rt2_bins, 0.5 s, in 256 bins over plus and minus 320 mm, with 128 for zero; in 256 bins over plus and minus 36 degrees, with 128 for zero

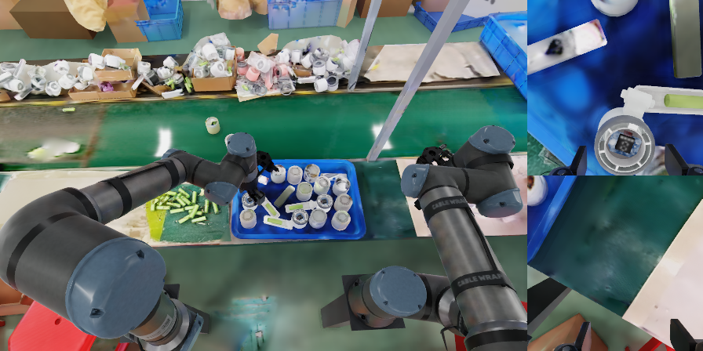R 260 -532 173, 0 0 -100, 51 -86 0, 71. L 354 27 77, 0 0 -100, -73 -68 1, 71. Camera -98 -22 975, 51 -1 -86, -5 -100 -2

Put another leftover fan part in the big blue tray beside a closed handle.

0 128 128 128 128 128 128 48 131 128 128 128 128 131 49
